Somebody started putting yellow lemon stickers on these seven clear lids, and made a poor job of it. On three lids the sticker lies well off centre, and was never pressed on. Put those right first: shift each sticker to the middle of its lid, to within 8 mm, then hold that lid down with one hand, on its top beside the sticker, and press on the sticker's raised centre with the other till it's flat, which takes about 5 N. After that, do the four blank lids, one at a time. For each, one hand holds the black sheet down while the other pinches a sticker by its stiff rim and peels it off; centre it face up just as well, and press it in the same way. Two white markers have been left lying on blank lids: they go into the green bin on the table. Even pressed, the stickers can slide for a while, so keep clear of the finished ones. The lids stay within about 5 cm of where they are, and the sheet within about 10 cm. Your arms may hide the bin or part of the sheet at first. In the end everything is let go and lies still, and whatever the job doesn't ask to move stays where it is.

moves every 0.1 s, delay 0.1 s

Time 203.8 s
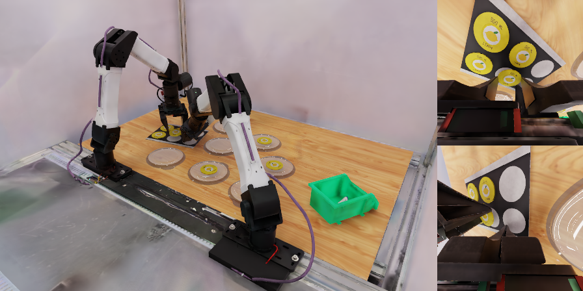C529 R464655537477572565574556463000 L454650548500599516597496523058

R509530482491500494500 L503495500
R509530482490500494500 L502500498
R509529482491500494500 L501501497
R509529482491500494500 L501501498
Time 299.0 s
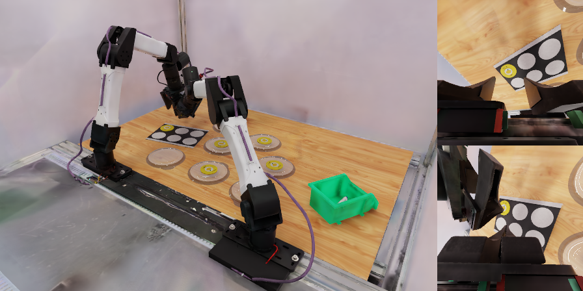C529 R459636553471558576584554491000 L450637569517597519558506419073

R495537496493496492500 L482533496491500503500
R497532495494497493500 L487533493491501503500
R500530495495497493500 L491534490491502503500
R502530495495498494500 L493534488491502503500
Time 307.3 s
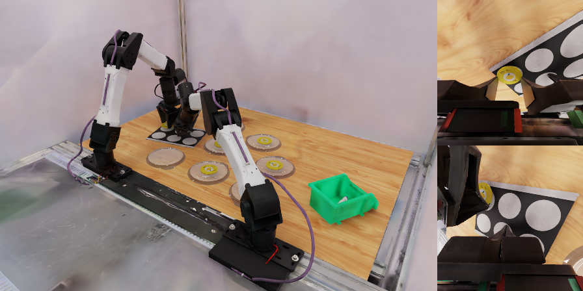C529 R457655550474569567590543490000 L443652568511599509558501418057

R505530491494500497500 L504484509505499498500
R505530491494500497500 L502488506504499499500
R505530491494500497500 L500494503
R505530491494500497500
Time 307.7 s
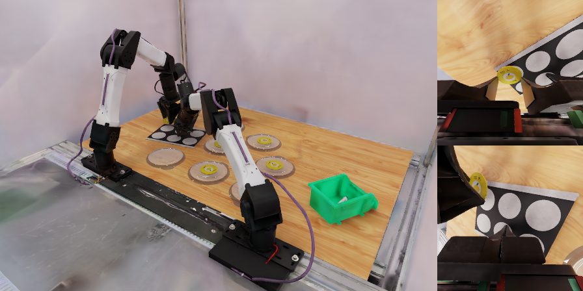C529 R457655550474569567590543490000 L444648571514598514558504418057

R506530491494500497500 L498503499
R506530491494500497500 L499503498
R505530491494500497500 L499503498
R505530491494500497500 L500503498
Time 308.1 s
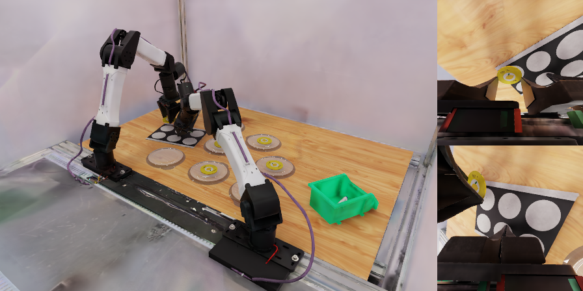C529 R457655550474569567590543490000 L444647571513598515558505419057

R505530491494500497500 L499503498
R506530491494500497500 L499503499
R505530491494500497500 L499503499
R505530491494500497500 L500503499
R505530491494500497500 L500503499
R506530491494500497500 L500503499
R506530491494500497500 L500503499
R505530491494500497500 L500503499
R505530491494500497500 L500503499
R505530491494500497500 L499503499
R505530491494500497500 L499502499
R505530491494500497500 L500502499
R505530491494500497500
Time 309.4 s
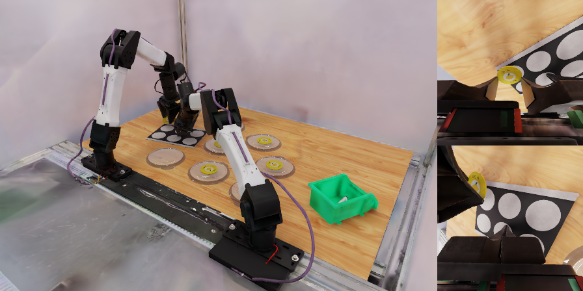C529 R457655550474569567590543490000 L444648571513598514559504419058

R506530491494500497500
R506530491494500497500
R503517496497500498500 L499500500
R500505501500500500500 L499499500
R497492507504500502500 L499497500
R495479513508500504500 L500495500
R493469516510500505500 L500493501
R491460519513500507500 L500490502
R492461518512500506500 L500487504
R493463517511500506500 L501485506
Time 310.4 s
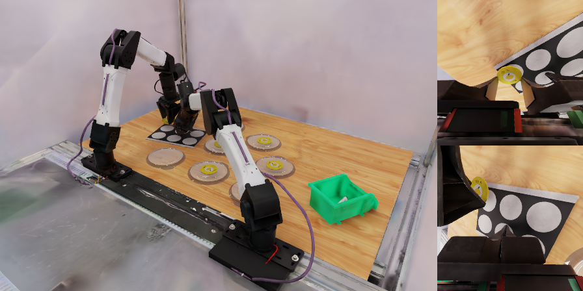C529 R457654551473567569589544491000 L443648570512598513558503419058

R494466514510500505500 L501484506
R494467514509501505500 L500484505
R495468513509501505500 L500485505
R495469512509501505500 L499486504
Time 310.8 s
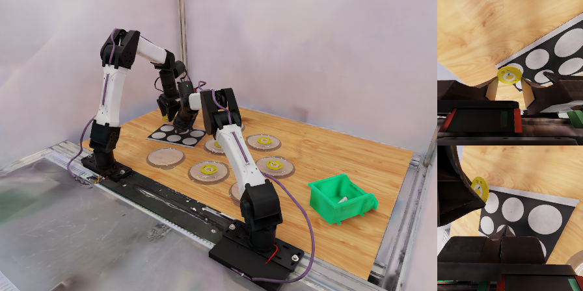C529 R456652552473566570589545492000 L444645571512598513558503419058

R495471511508500504500 L499487505
R497474508506500503500 L499488505
R499472501504501503500 L500485499
R500471496502502503500 L501482493502502498500
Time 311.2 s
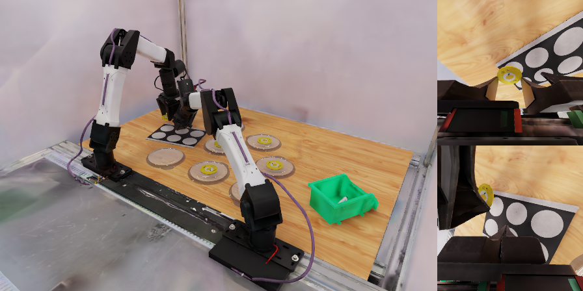C529 R455649555472561574588547494000 L443644571511599512559503419058

R502476481499504505500 L503482479502503497500
R505483467495506507500 L504481465503504497500
R505494460493507508500 L504483458503504496500
R503497458493508509500 L510485456503505495500
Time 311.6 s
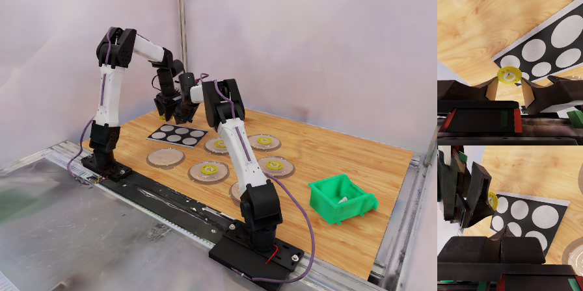C529 R457641550471561574585551491000 L441642564511599511558502418058

R500500459494509510500 L512489459504504495500
R502505456493509509500 L511492457503503495500
R502506468495508507500 L510494468503502495500
R503505469495509507500 L510493469503502494500
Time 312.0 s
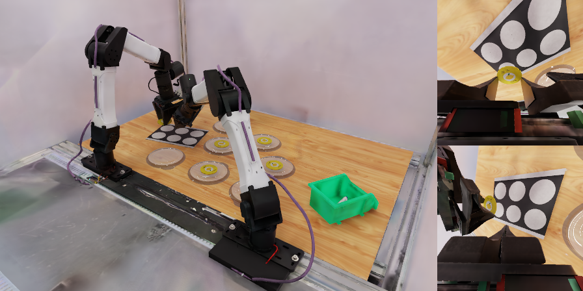C529 R457639536471563572580558482000 L442640550512599510554502416058

R505505468495510507500 L510494468503502494500
R508509458492511507500 L510495458503503494500
R506507467494509506500 L510494467502502495500
R505505467494509506500 L510494467503502495500
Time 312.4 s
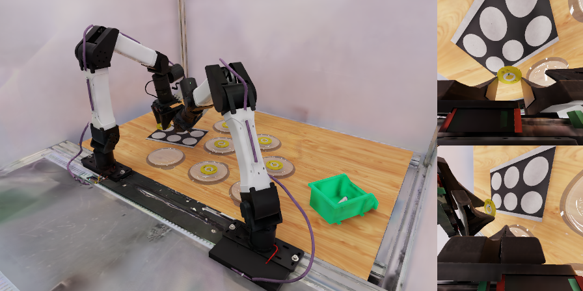C529 R458639526471564571573563474000 L443640538515598510551502414058

R506507466494509507500 L509495467502501495500
R509513456491510507500 L507499456501502496500
R508513465492509505500 L506496466502501496500
R507510466493509505500 L506498467502501496500
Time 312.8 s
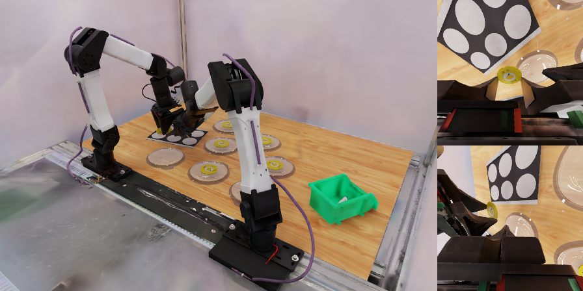C529 R459638516470565570566567466000 L445639527518598510548501412058

R507511465493510505500 L504501465502500497500
R510516455491511506500 L504504457501501497500
R508515464492509504500 L504501467501501497500
R508515468493509504500 L505508477502499497500
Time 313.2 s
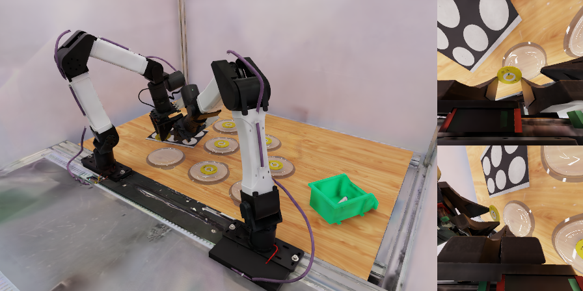C529 R460637506470566569559570459000 L446640515520598510545500411058

R508517472493508504500 L503515484502498497500
R510522468492508503500 L502521483
R509521470492507502500 L504517486502499497500
R508518475494507501500 L509511491503499495500
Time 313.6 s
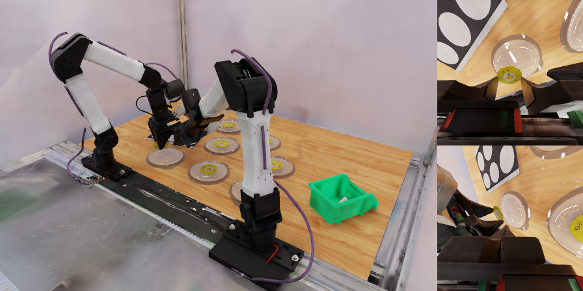C529 R461638498470566568552572453000 L444645508518598508545499410058

R507517481495506500500 L510507495503499495500
R508520485495505499500 L508507498503499495500
R508523488495504498500 L507507500503499496500
R508525488495504498500 L505508500503500496500
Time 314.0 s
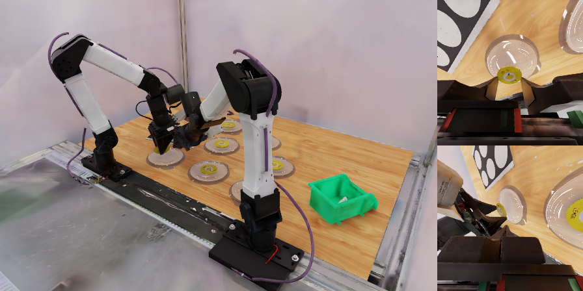C529 R461638494470566568547573450000 L445648506520598509545499411058

R508526487495503497500 L505508500503500497500
R507526487495503497500 L505509500503501497500
R507524488495503497500 L506507500503501497500
R507522490496502496500 L505506501502501498500
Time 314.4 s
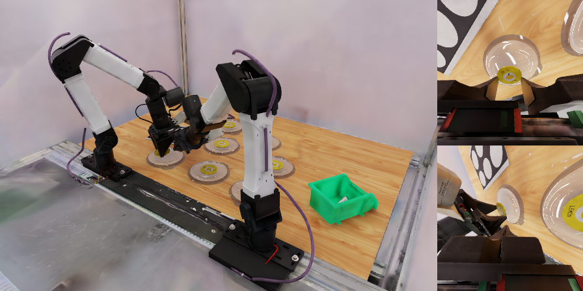C529 R461640493470567568545573449000 L445650505521597510546499411058

R507521491496502496500 L505504501
R507521491496502496500 L504502501
R507521491495502495500 L504501501
R508522490495502495500 L503501501
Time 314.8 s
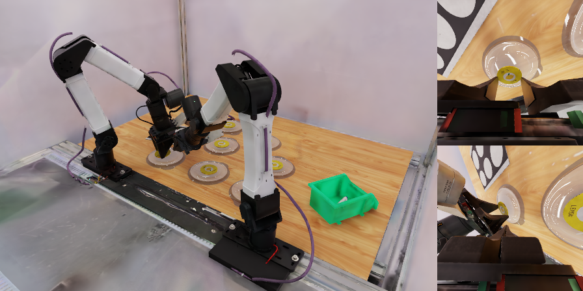C529 R461640493469566569544574449000 L446651505521597510545499411058

R507520491495502495500 L503501501
R506518492496501496500 L503501501
R504513495496501497500
R503510497497500498500
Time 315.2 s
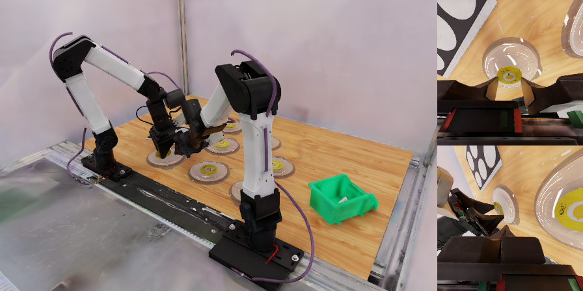C529 R462642491472568568545572447000 L446651505522597510545500411058

R501507498
R500504499
hold
hold
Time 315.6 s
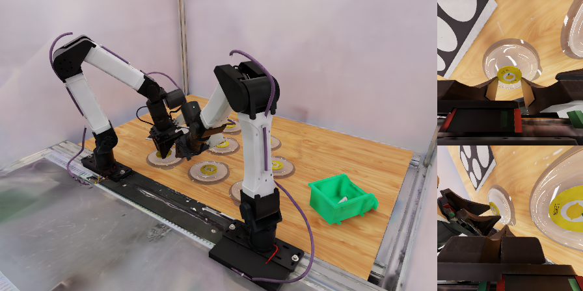C529 R463645490473570566547570445000 L447651505522597511545500411058

hold
hold
R499498501
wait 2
R499498501
R499498501
R499498501
hold
R499498501
hold
R499498501
R499498501 L502500498500501499500
L504499496501502498500
L504499496
L504499498
L503500501
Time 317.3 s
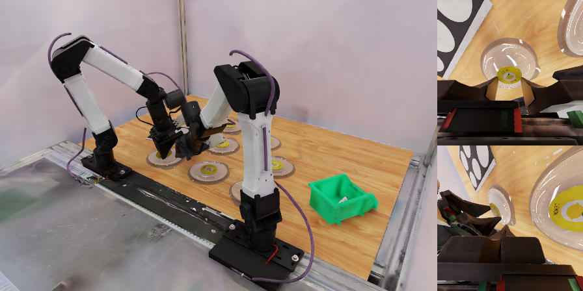C529 R463645490473570566547570445000 L447651504523597511543500410058

L502500502
L502500502
L502500502
L502500502
L502500502
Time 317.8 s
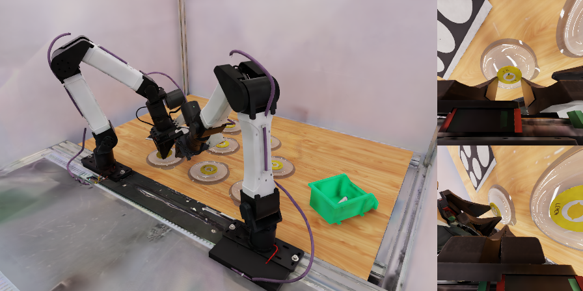C529 R463645490473570566546570445000 L448651504524596511543500410058

L501501501
hold
hold
L499501500499500501515
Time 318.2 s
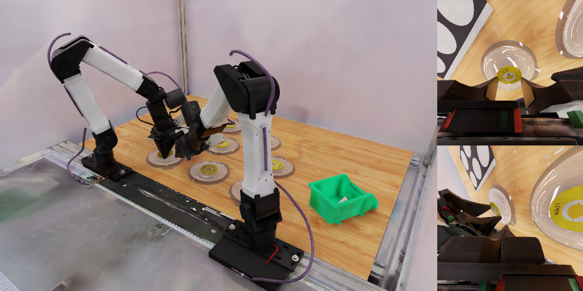C529 R463645490473570566546570445000 L448651504525596512543500410058

L499501500499500501515
L499501500499500501512
hold
hold
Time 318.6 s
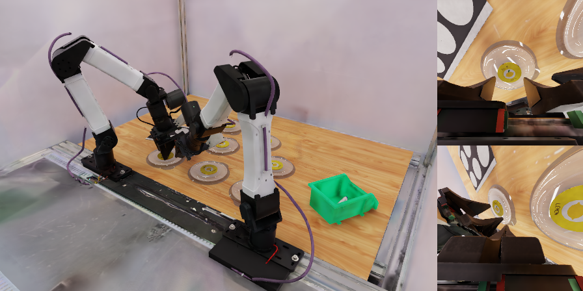C529 R463645490473570566546570445000 L448651504524596512543500410071

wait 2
L504490501502501496500
L508482503504501491500
L509477504505501489500
L509477505505500488500
L505485503503500493500
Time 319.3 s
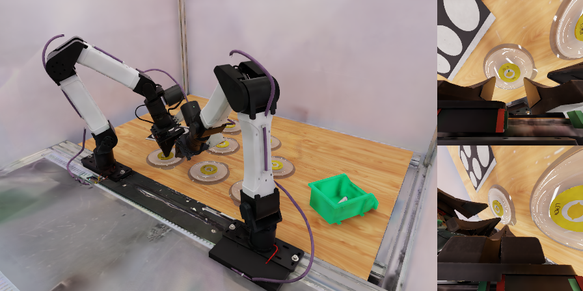C529 R463645490473570566546570445000 L450647505531594514543500410071

L502493501502501497500
L501497500
L500498500
L500498500
L500498501
R497501505 L501498501500500500494
R494501511501500501500 L501499501500500500494
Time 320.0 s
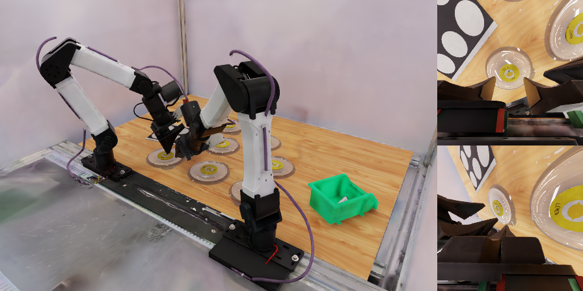C529 R463645490473570566546570445000 L451645506535592516543499410071

R489503519503500502500 L502500501500500501487
R486507523503500502500 L503501502500500501487
R484507525504500502500 L505503503499499502487
R483503526504500503500 L507504504498498503487
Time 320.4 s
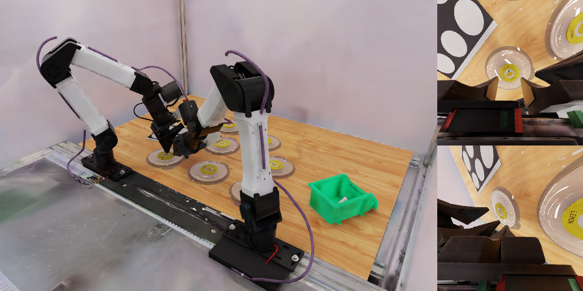C529 R460646495473569567546571446000 L450646505534593516543499410055

R488498520504500503500 L509503505499498503487
R492497512504500502500 L511501506499498502487
R497498505 L510498505500498500487
R498499502 L509497505500498499487
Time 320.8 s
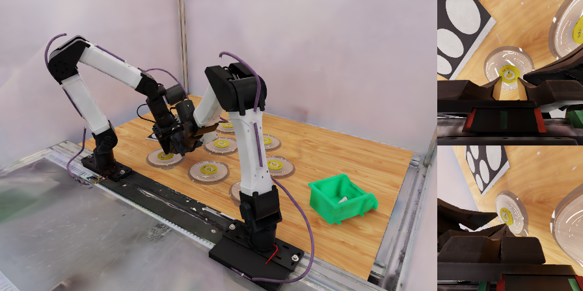C529 R457647500472567569545573448000 L451648506529595514543500410038

R499504501501500500500 L508496504501498498487
R499509501500500500500 L507496504501498498487
R500515499498500499500 L507497504501498498487
R501521498497500498500 L507496504501498498487
